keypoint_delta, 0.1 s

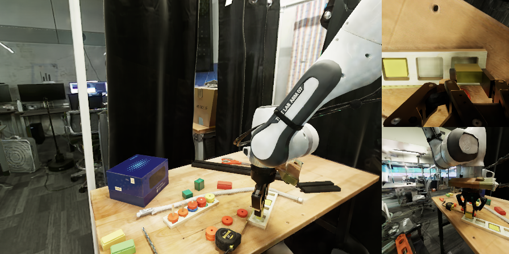R 218 436 584, 0 100 0, -54 0 -84, 32. Camera 482, -1 25 97, 100 2 0

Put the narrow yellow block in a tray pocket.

R499514501482501473517501527
